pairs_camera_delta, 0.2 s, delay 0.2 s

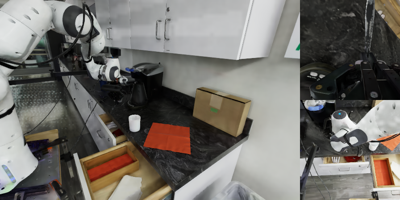R -253 21 1121, -2 86 51, -98 -12 16, 7. Camera 511, 2 -93 -37

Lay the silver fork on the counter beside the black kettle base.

position x=-7 y=+8 z=+55 rotation rx=-1.0 ry=+1.9 rz=-1.0 grip=-7
